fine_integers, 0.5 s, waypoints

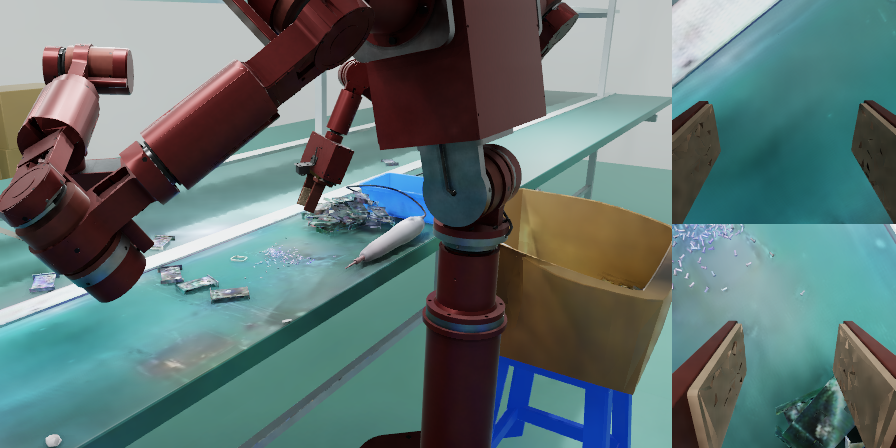R 333 -60 80, 25 31 -92, 83 -55 4, 36. L 380 432 113, 22 -16 -96, -59 -80 0, 55. Camera -444 939 440, 55 -78 -31, -82 -58 0
33339,-5999,7987,-25727,-13995,-5611,3566,37978,43164,11272,28819,-9497,3934,5454

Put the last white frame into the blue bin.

36598,10681,4653,-27061,-9746,-7204,3359,37977,43159,11279,28818,-9496,3935,5486
